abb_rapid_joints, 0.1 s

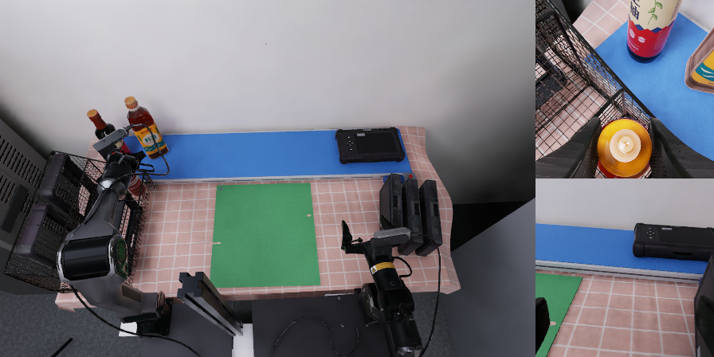R joints 2 0 2 -2 15 -1, 183 -280 164, 96 7 -25, 8 -100 3, 100. L joints 5 90 -63 31 38 -55, 388 406 186, 47 41 -78, 64 -76 -1, 31. Camera -140 -20 965, 51 -1 -86, -5 -100 -2
T_ROB_R: MoveAbsJ [1.9,-0.1,2.5,-1.7,15.4,-1.0], vmax, fine, tool0;
T_ROB_R: g_MoveTo 99.8;
T_ROB_L: MoveAbsJ [5.4,89.5,-63.4,30.7,37.9,-54.7], vmax, fine, tool0;
T_ROB_L: g_MoveTo 30.7;

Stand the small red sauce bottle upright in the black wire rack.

T_ROB_L: MoveAbsJ [5.1,90.1,-61.9,32.3,36.9,-56.8], vmax, fine, tool0;
T_ROB_L: g_MoveTo 0.0;
